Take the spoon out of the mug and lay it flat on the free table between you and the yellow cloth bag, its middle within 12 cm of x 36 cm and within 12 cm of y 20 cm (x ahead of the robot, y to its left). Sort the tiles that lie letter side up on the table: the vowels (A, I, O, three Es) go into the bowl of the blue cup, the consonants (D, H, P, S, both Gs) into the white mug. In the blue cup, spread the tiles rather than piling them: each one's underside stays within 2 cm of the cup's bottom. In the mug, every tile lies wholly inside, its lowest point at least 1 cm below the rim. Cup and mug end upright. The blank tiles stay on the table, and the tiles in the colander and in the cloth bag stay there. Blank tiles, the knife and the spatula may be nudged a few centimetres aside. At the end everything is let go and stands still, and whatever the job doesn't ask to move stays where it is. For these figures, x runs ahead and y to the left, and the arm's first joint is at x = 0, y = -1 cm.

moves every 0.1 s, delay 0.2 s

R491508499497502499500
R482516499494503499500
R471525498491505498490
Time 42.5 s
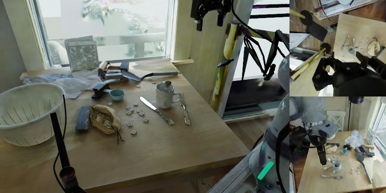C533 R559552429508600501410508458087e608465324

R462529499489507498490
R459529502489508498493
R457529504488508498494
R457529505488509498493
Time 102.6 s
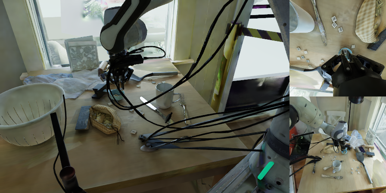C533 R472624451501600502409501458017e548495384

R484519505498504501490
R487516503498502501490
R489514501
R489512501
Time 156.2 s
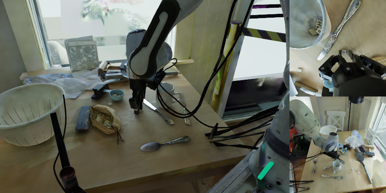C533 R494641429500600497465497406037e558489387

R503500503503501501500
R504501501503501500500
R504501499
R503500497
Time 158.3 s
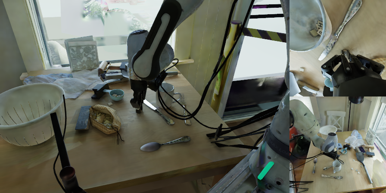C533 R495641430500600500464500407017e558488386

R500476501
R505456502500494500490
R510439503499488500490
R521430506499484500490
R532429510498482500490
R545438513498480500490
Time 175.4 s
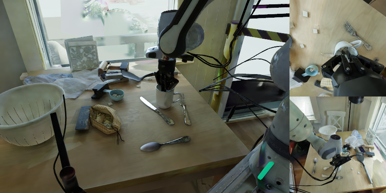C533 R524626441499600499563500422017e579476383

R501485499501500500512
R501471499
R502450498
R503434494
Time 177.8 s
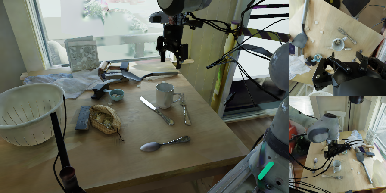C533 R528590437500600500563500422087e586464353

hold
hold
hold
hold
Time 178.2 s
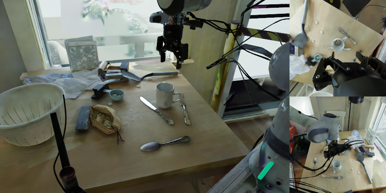C533 R528590437500600500563500422087e586464353

hold
hold
hold
hold
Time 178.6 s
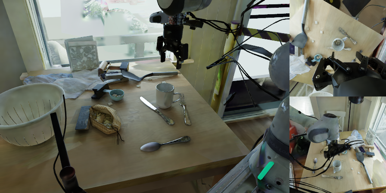C533 R528590437500600500563500422087e586464353

done
